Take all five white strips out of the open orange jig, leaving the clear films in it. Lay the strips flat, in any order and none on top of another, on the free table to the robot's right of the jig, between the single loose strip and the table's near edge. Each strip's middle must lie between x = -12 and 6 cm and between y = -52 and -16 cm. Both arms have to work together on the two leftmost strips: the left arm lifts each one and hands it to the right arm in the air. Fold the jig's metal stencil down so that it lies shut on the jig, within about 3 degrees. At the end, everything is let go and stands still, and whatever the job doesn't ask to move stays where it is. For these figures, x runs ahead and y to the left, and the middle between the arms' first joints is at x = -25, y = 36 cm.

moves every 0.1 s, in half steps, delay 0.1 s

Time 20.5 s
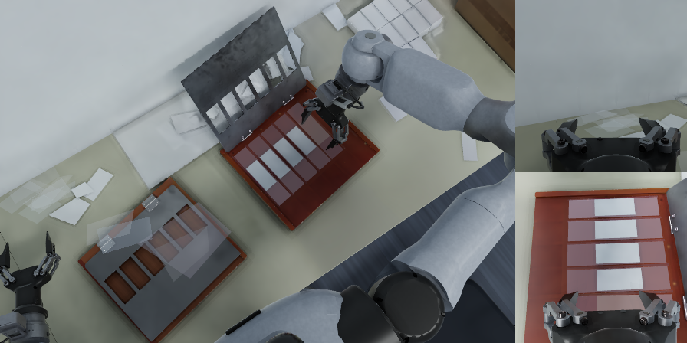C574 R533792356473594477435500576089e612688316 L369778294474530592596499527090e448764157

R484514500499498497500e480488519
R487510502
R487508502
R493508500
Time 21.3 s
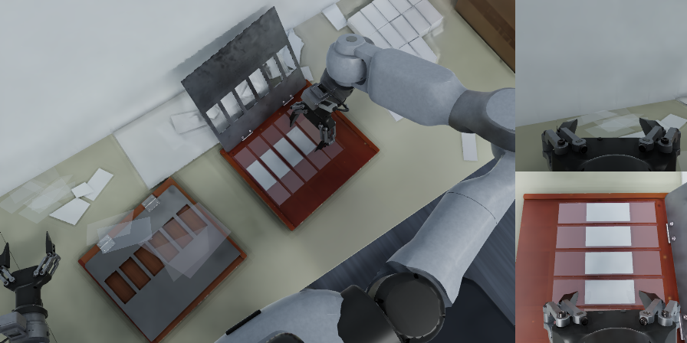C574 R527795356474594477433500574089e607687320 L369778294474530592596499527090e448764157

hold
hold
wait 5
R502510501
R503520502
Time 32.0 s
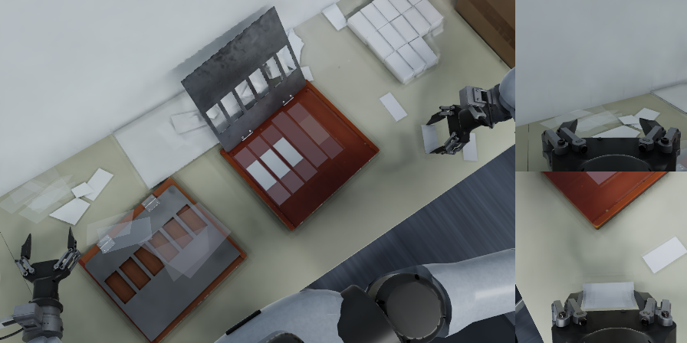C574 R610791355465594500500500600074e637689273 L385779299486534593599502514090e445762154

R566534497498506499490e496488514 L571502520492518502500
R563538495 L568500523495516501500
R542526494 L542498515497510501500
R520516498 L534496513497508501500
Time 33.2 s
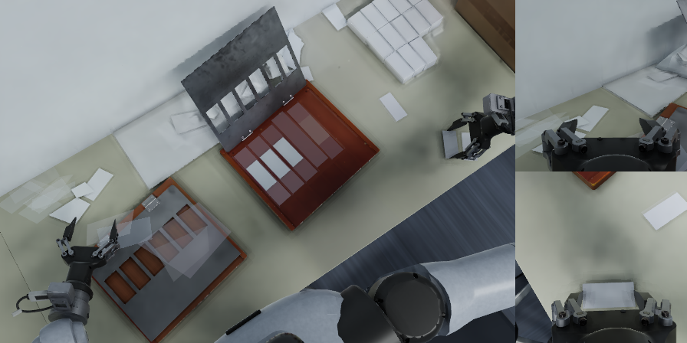C574 R622799355466594501503500600074e636688276 L407780305503541591600504495090e437758152

R503504499 L511498504500502500500e480490495
R503504499 L507498504e475488495
R501504498500502500516
R500506500500502500516
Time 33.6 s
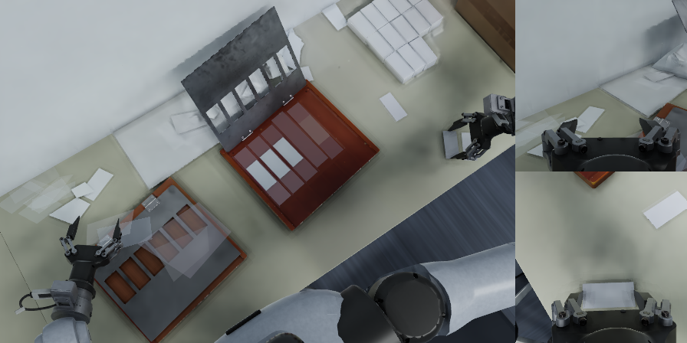C574 R623800355466594501504500600077e636688276 L408780306503541591600504494090e435757152

R501506498500500500512
hold
hold
hold
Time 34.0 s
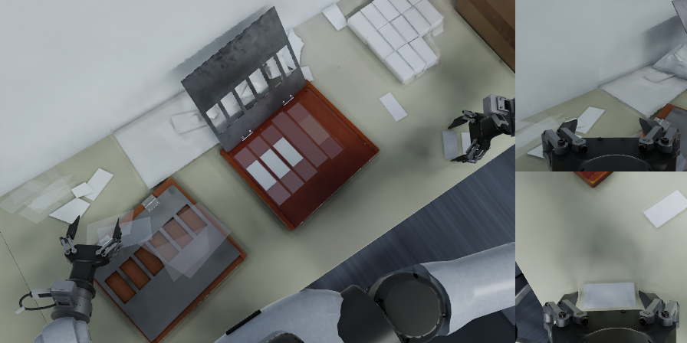C574 R623800355466594501504500600089e637688275 L408780306503541591600504495090e434757152

hold
R496472500
R489444498
R461444503502492501500 L522502506497506501500
R440458500502486501500 L541502512495510501500e474492506
R434466499501484503500 L548502514496512502500e473490507
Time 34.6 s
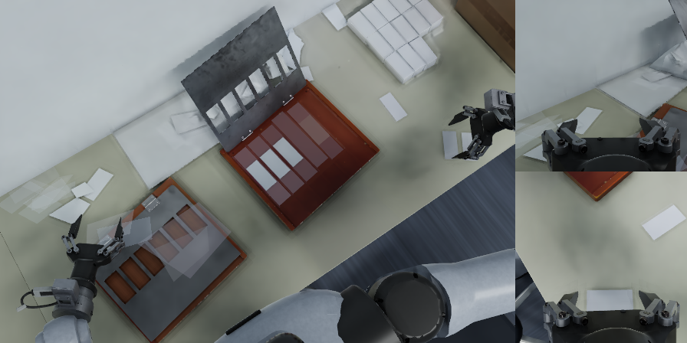C574 R617791354466594499499500600089e637688273 L412780307506543590600504491090e433757153

R433482496501484503500 L555502516496514502500
R429494496500484500500 L567504520494516503500
R424498495500484500500 L573500521494518503500
R423498497500484500500 L573500521495518501500
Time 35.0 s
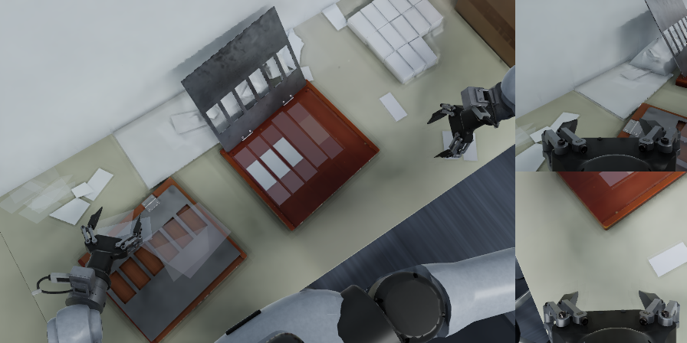C574 R603789353466594495488500599089e637688274 L425781311515546587598506480090e427756156

R427500495500484500500 L571502520493518500500e466496531
R424498495502484501500 L570502522494516503500e463496536
R427498495500484500500 L570502522494516503500
R424498495500482500500 L576502521494518503500
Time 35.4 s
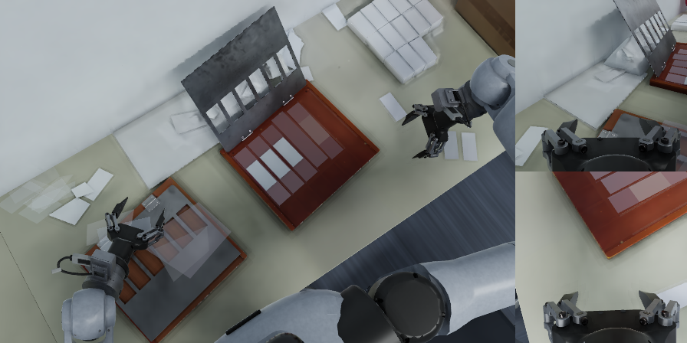C574 R588789352466594492477501597089e636688279 L439782315524551582595505469090e422756163

R424498495500482500500 L573500521495518501500
R426498496500484500500 L573502521495518501500
R426498496502484501500 L570504522494516503500e471500555
R426498496502484501500 L570504522494516503500e433470560
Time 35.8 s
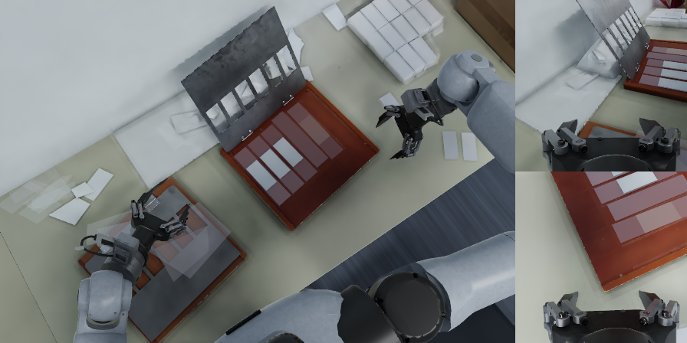C574 R573789352468594488466500594089e633688286 L454782319533555577590505457090e416756174

R426498496500484500500 L569504521494518503500
R426498496500484500500 L565508519493518505500
R427498495500484500500 L570508519492518502500e431448583
R427500495500484500500 L568508518493518505500
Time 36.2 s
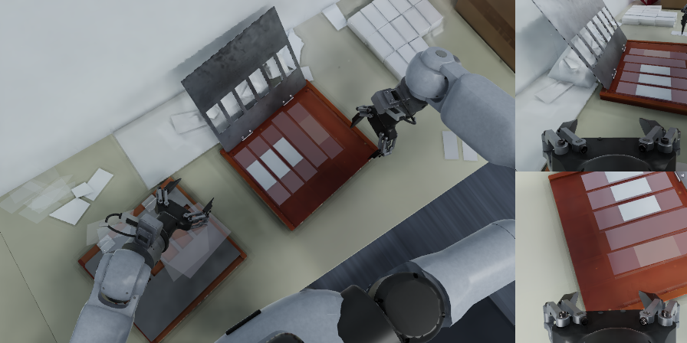C574 R558789351469594484456501590089e629688294 L469782323542558569584503446090e404749188

R427500495500484500500 L564508521494518506500
R427498495500484500500 L569506521494518503500
R427500495500484500500 L567512520494516503500e478460591
R427502495501484503500 L566518522493516505500e490466589
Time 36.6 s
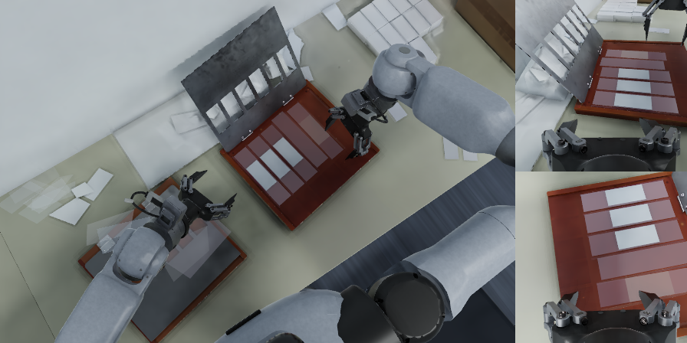C574 R543789350472594481446501584089e622688304 L482784328549562561577502437090e398742205

R429502496499486502500 L565522519493518505500
R434512494500486500500 L559530518494516503500
R442518497501486498500 L546536517494512503500
R456518496498490499500 L536536514496510502500e503474555
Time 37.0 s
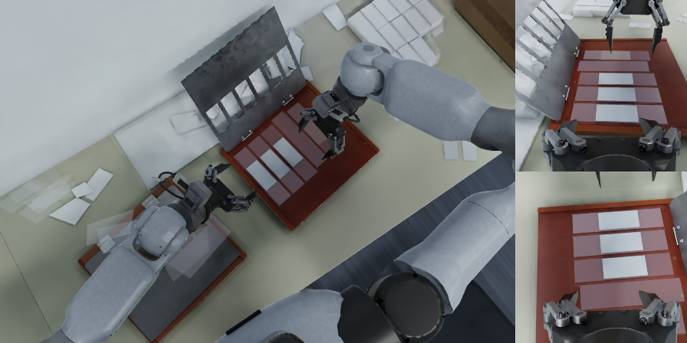C574 R529791349473594478437500578089e615688313 L495789331554566552569500428090e399738219

R464514498500492500500 L530526513497508501500e494464550
R476512498 L517522507498504503500
R481510496e480492519 L511514504
R485512498e481490517 L509512501e494476522
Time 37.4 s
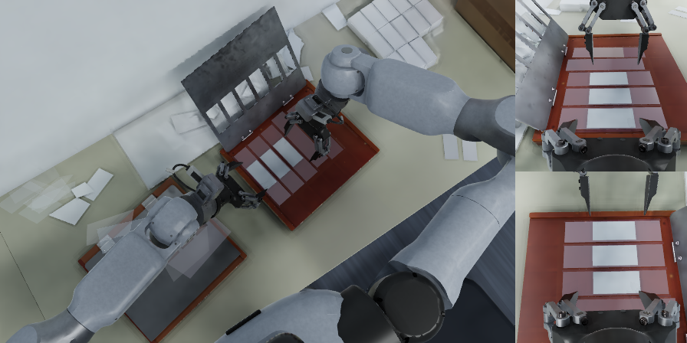C574 R523793349474594477434500575089e609688318 L499793333555567550567500426090e399734227

R486510501 L508510502e490468525
R488506500 L503508502
R490506501500498500500 L504506500
R491508499 L506506501e496478519
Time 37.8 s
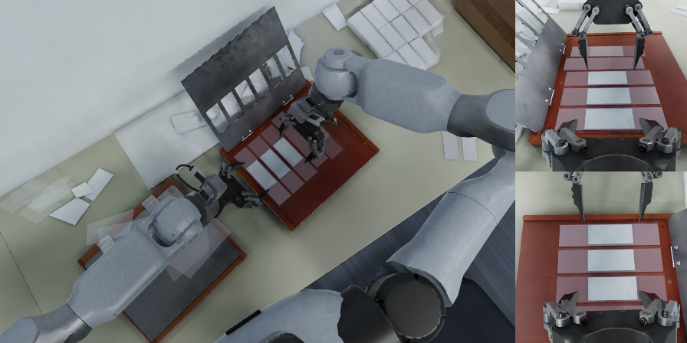C574 R520795349474594477434500575089e607687320 L500794333555567550567500426090e398731230

R491508499 L506504501e493470524
R491506499 L503506502
R494504499 L502504501
Le497484512
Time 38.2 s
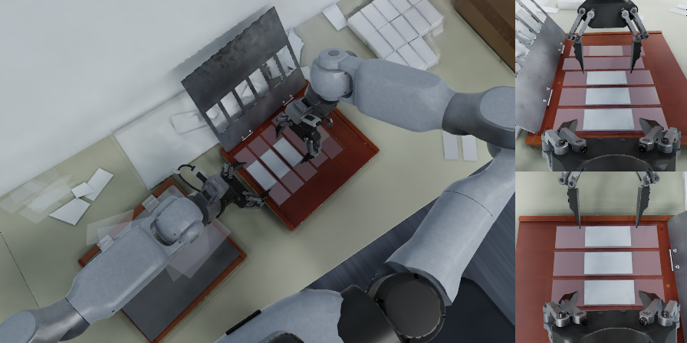C574 R519796349474594477433500575089e605687321 L501795333555567550567500426090e397727232

Le498484511
hold
hold
hold
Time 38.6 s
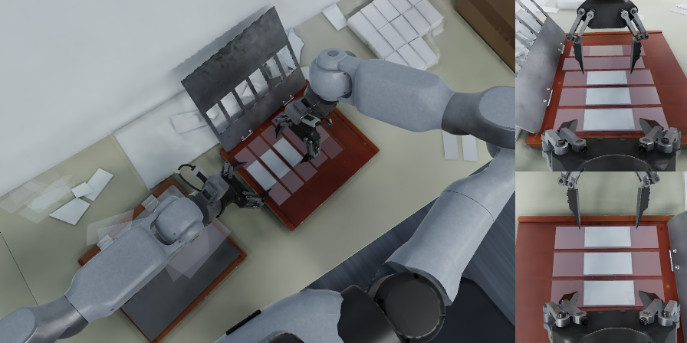C574 R519796349474594477433500575089e605687321 L501795333555567550567501426090e397726233

hold
hold
hold
hold
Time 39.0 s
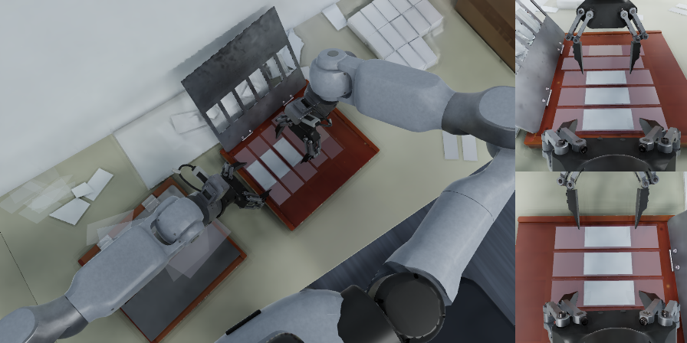C574 R519796349474594477434500575089e605687321 L501795333555567550567500426090e397726233

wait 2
R500504500 L502506501
R500508500 L502510501
R500510500 L503514499500502500500e498482515
R499510502 L503516499e499478518
